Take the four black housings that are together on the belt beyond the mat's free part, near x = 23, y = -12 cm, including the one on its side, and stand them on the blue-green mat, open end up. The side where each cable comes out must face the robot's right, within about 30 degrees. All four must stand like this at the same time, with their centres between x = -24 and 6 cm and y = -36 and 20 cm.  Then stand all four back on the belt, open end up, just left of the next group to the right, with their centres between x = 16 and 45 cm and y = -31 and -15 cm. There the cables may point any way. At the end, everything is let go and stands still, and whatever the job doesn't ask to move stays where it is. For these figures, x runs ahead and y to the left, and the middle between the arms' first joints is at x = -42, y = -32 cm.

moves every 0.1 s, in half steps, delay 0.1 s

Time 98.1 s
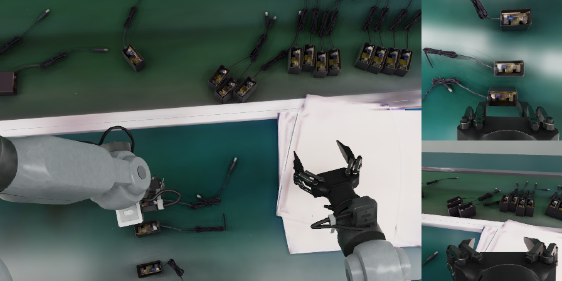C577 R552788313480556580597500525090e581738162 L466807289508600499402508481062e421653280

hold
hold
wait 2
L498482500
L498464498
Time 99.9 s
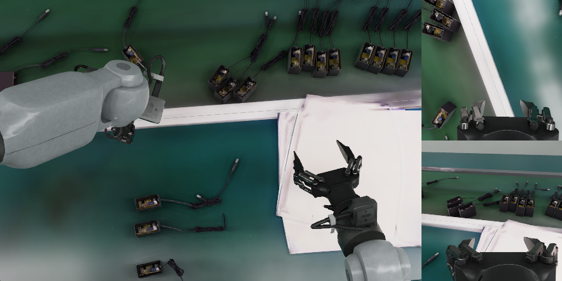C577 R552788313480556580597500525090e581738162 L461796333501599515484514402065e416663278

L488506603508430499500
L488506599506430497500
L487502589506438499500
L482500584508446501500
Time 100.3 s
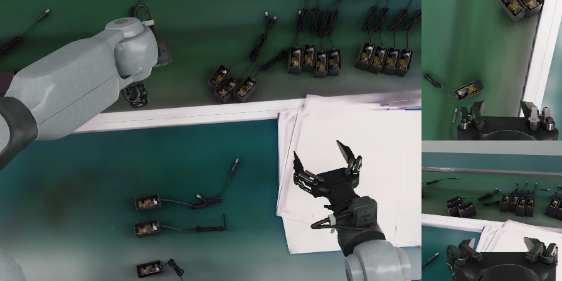C577 R552788313480556580597500525090e581738162 L462798351496599516534516407065e427671282

L473498575507456505500
L470496565505462505500
L476496552505472505500
L479498540505478505500
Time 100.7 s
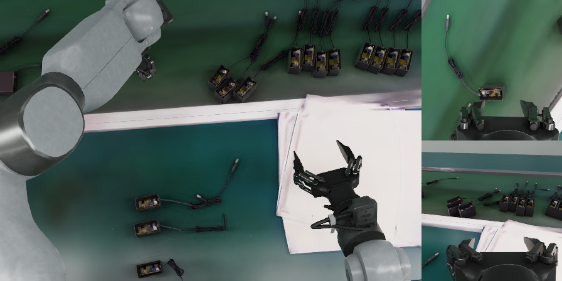C577 R552788313480556580597500525090e581738162 L460798364491598517559519421065e444670287

L484498520502488504500
L487498511
L491498505
hold
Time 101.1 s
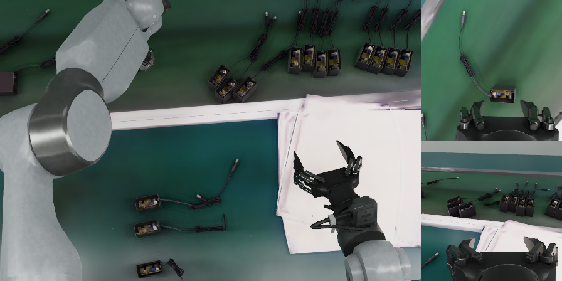C577 R552788313480556580597500525090e581738162 L458798367488598517562521424065e450671287

hold
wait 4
L496514500500502498500
L494528501
L490538499496502498500
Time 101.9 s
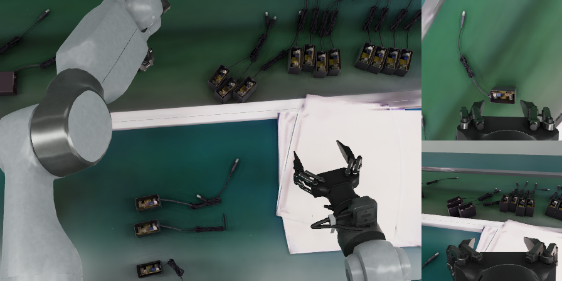C577 R552788313480556580597500525090e581738162 L458801367489598517562520424065e451674287

L490540503
L491530509498500500500
L493522505
L499510506502500498460
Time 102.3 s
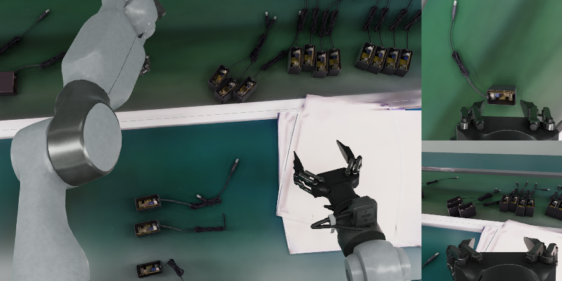C577 R552788313480556580597500525090e581738162 L456808367490598515561518423065e452683286

L502502504500500498460
L500500500500500498460
L500500502502500500460
L502500498500500500460
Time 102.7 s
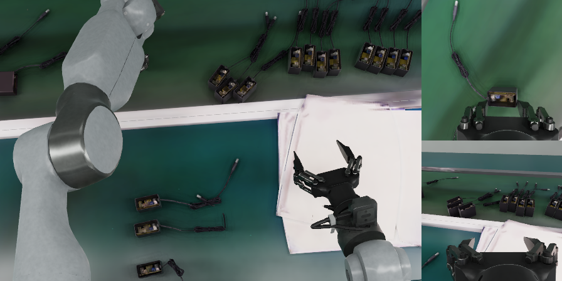C577 R552788313480556580597500525090e581738162 L456808367490598515561518423052e452684286

L502500500500500500460
hold
hold
hold
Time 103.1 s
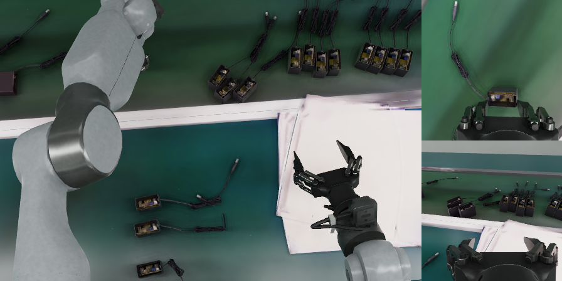C577 R552788313480556580597500525090e581738162 L456808367491598515561518423052e451682286

hold
L498480498
L496460498
L496426498
L497410492498502500490
L504414466498528498490
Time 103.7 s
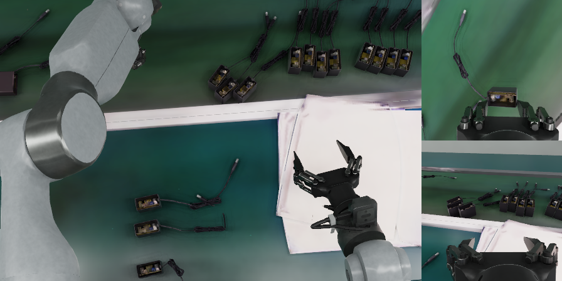C577 R552788313480556580597500525090e581738162 L455795367490598515561518423052e446669286

L509428441498552500490
L512462417496560500490
L514490413496564500490e452430478
L509504410496564502490e450454478
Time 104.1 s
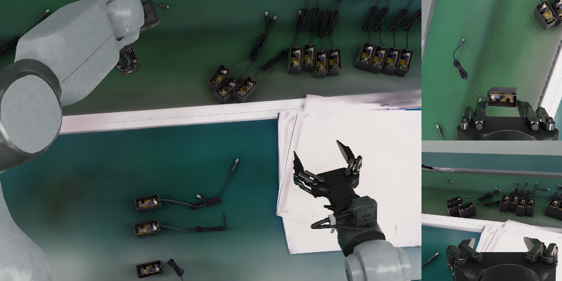C577 R552788313480556580597500525090e581738162 L456785355497598519523519404052e438649284

L518504416498562500490
L522500418498564498490
L512502417496564500490e460472479
L505502420498562502490e454480478
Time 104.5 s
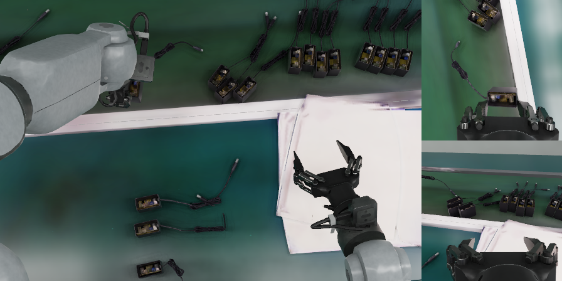C577 R552788313480556580597500525090e581738162 L459785339506598518475518405052e431640280

L516502419498562500490
L518500420498562500490
L507502420498562500490e474482483
L507502420498562502490e470488482
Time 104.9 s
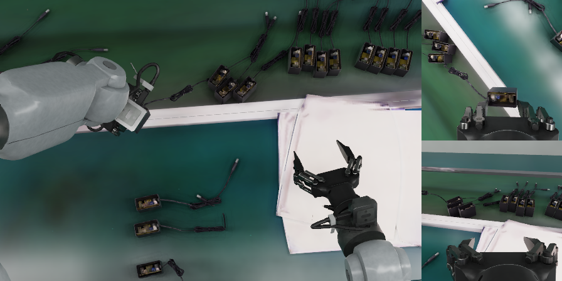C577 R552788313480556580597500525090e581738162 L462785324513598513434518428052e426636277

L513500421496560500490
L515506423498562500490
L507514426500562502490
L506546432496550502490e489532507
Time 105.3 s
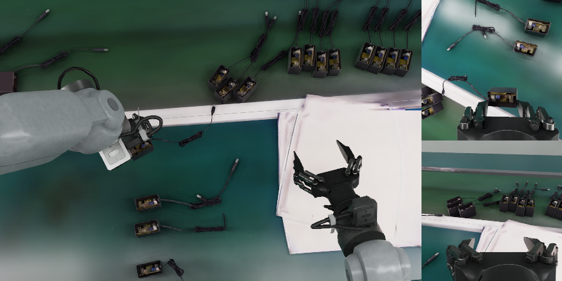C577 R552788313480556580597500525090e581738162 L465787309517598506408518466052e423636276

L502572448498536500490e484564516
L502582470498518498490
L499578492
L496560504
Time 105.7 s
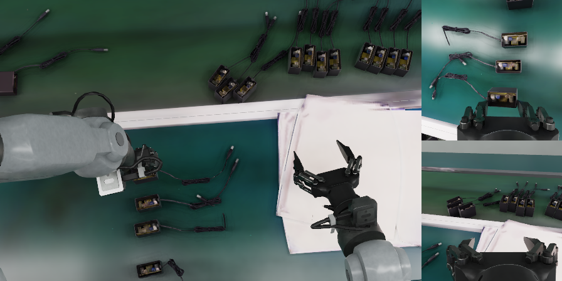C577 R552788313480556580597500525090e581738162 L466802303519598502403519482052e422645278

L496542502e485546504
L496524504e480532498
L500514502
L500506504
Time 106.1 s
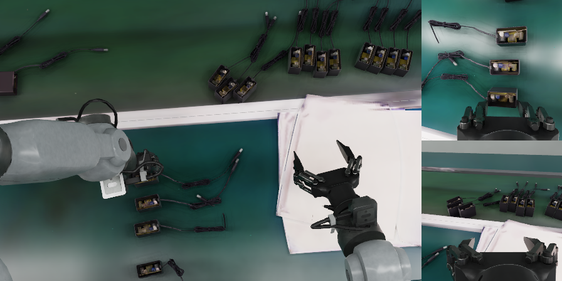C577 R552788313480556580597500525090e581738162 L465808302518598501403518482052e422652280

hold
hold
hold
hold
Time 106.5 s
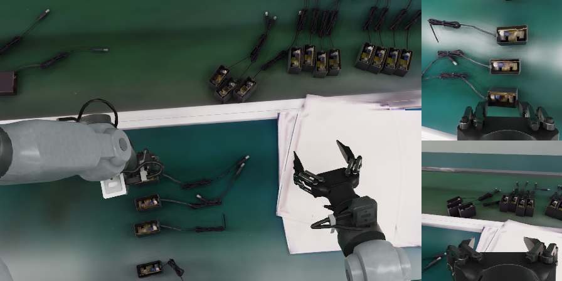C577 R552788313480556580597500525090e581738162 L465808303518598502403518482052e422653280

hold
hold
hold
hold
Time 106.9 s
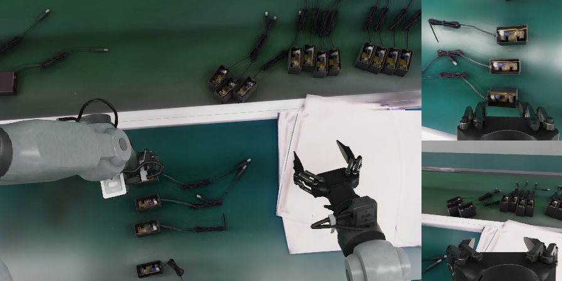C577 R552788313480556580597500525090e581738162 L465808303518598501403518482052e422653280

hold
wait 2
L500500500500500500514
L500500500500498500514
L500500500500500500512
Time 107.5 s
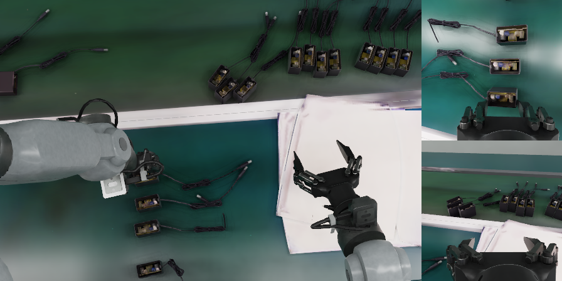C577 R552788313480556580597500525090e581738162 L465808303518598502403518481062e421653280

hold
hold
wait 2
L498480498
L494462497
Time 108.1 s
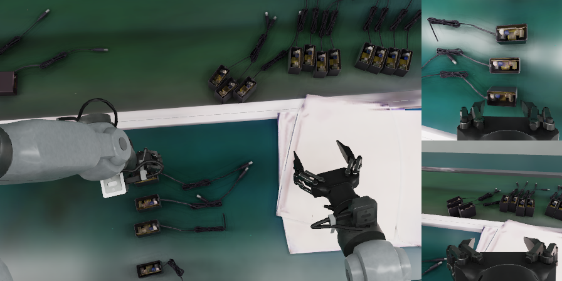C577 R552788313480556580597500525090e581738162 L465807302518598501403518482065e420651279

L488448499494486497500
L485444492489474493500
L486458496484456484496e432490460
L490478497479442477500e422516459
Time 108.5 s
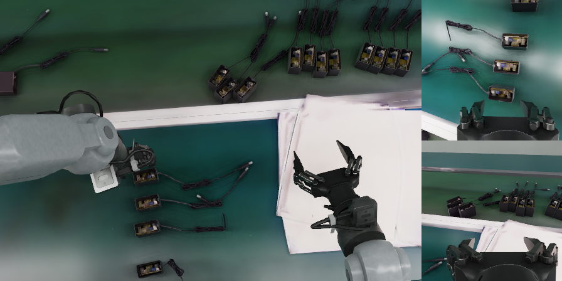C577 R552788313480556580597500525090e581738162 L463797301525597497410522461065e413647274

L490496499477436475493
L490502499477436477495
L488506499475436477494
L490506499475434475500
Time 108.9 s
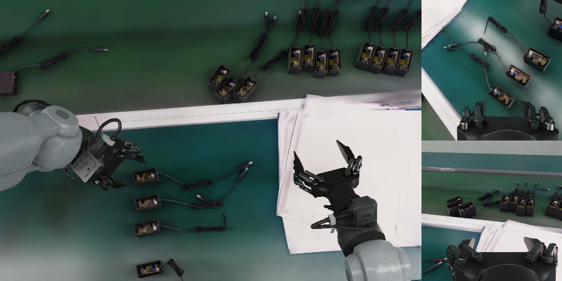C577 R552788313480556580597500525090e581738162 L462796300544590496444524420057e399653265

L488510501475436477494e441550451
L490510497474438479500e444550449
L492508501478444479495
L492506497482450482500
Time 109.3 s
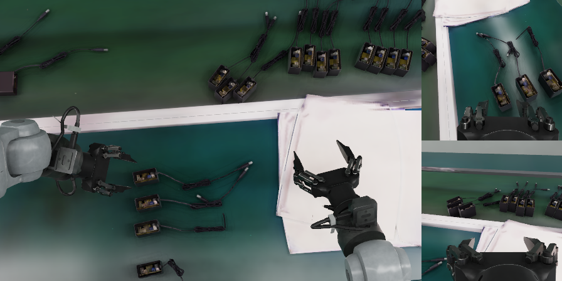C577 R552788313480556580597500525090e581738162 L461797300559581504490513401051e389661257

L492506499486460486500
L496506496487468488500
L498504498491476491500
L496502498493482493500
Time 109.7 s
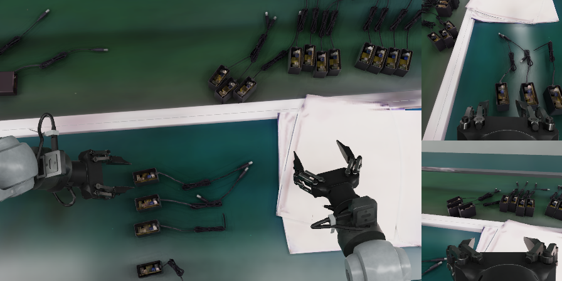C577 R552788313480556580597500525090e581738162 L460798299564576513516503401049e385665252

L500500500496490496500
hold
hold
hold
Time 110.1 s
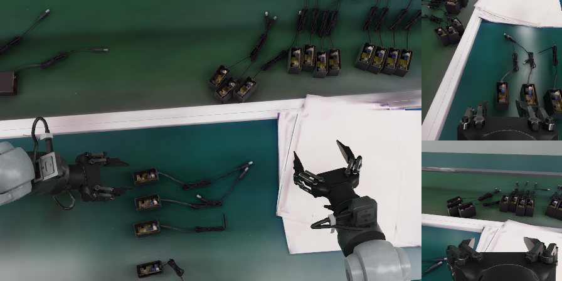C577 R552788313480556580597500525090e581738162 L460798300564575514520501402049e384667251

hold
L512512501
L522524503
L528532503498500500495
L527534507500500502495
L523530509
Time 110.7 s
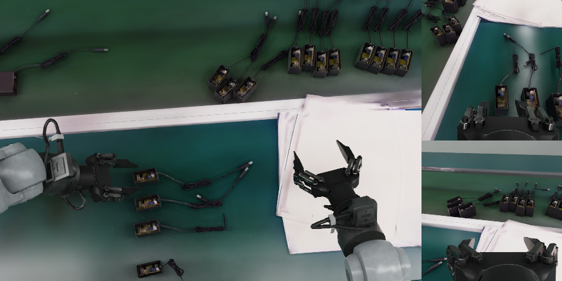C577 R552788313480556580597500525090e581738162 L466804300564575514520501402045e387670254

L517524506
L505512505500500500460
L500504502500500500460
L498502502500500500468
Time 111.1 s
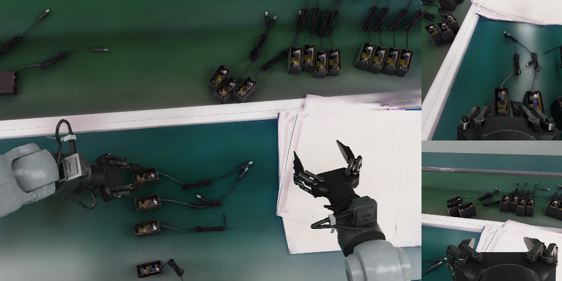C577 R552788313480556580597500525090e581738162 L468807301564575514520501402026e390673257

L498502502500500500475
L498502502500500500475
L498502502500500500475
hold
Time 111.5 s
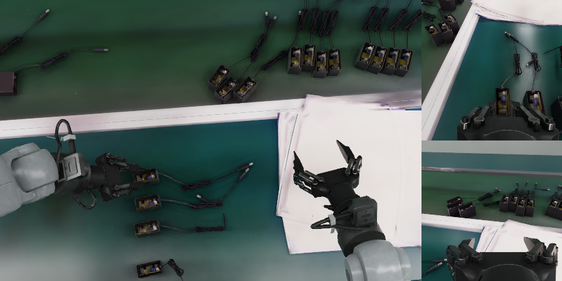C577 R552788313480556580597500525090e581738162 L468807301565575514520501402026e389672257

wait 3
L498482502
L498464502
L502432502
L502414498
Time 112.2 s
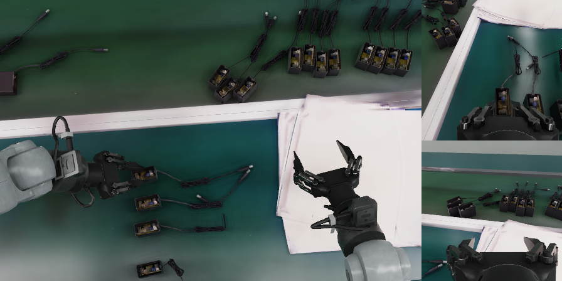C577 R552788313480556580597500525090e581738162 L467800301564575514520501402026e387668254

L516408534500480500490
L527414564500460500490e474480463
L540446585502450498490e489512487
L547478598502442498490
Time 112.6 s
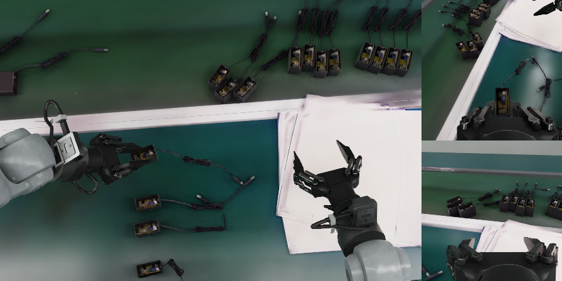C577 R552788313480556580597500525090e581738162 L471784315558575532546502411026e384664251

L547498594500442500490
L547498596500444498490
L545500598500442498490e543562545
L540500603500440500490e555570549
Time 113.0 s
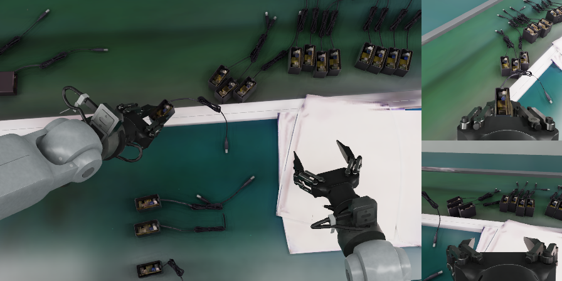C577 R552788313480556580597500525090e581738162 L479784336538575554581502441026e392672259

L544498604500440498490
L544498608502440500490
L540506605502440500490
L538512605500442500490e615572552
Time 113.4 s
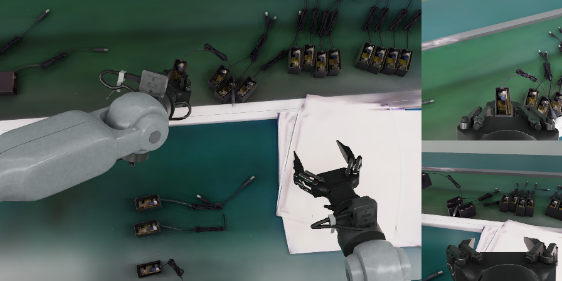C577 R552788313480556580597500525090e581738162 L487784357511575565598501482026e408686270

L523546581500456500490e601578530
L512578556502470498490
L493590523500484502490
L493576509
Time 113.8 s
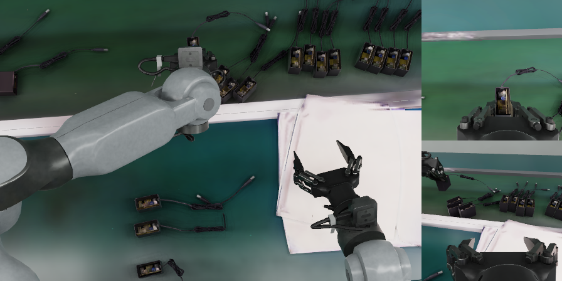C577 R552788313480556580597500525090e581738162 L492797369496575566600500505026e426698275

L489556505
L492542501e514534488
L498524502e507526489
L500516500
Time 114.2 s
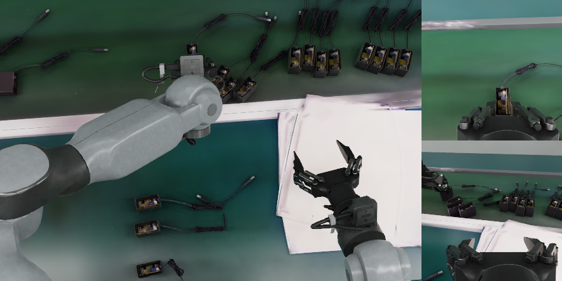C577 R552788313480556580597500525090e581738162 L490806369495575566600501506026e430704274

L502504504
hold
hold
hold
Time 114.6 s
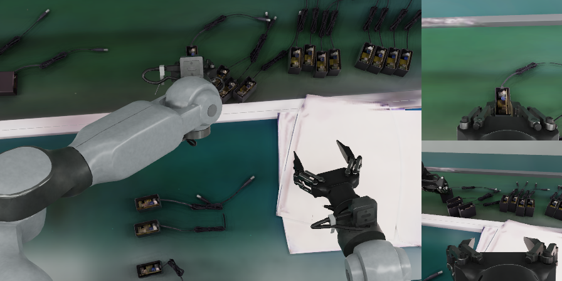C577 R552788313480556580597500525090e581738162 L491807370495575566600501506026e430705274

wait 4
L500500500500500500514
L500500500500500500514
L500500500500500500511
hold
hold
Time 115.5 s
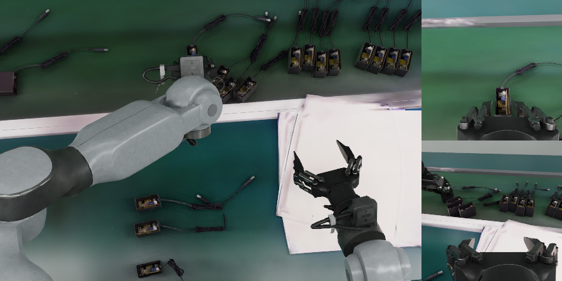C577 R552788313480556580597500525090e581738162 L491807370495575566600501506038e430705274

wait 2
L502484486
L501470474
L506440466
L506420462
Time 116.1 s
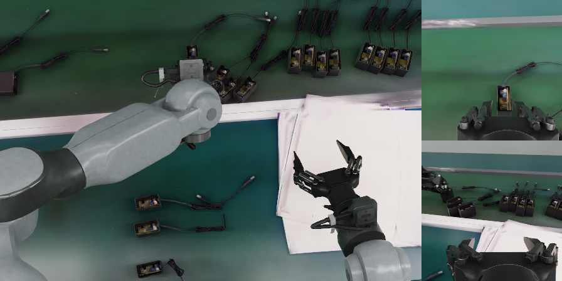C577 R552788313480556580597500525090e581738162 L490801365494575565600502507038e423703272

L493440427500530498500
L473474388500558498500e357468429
L444508358498566502500e350470404
L457512352496570498500
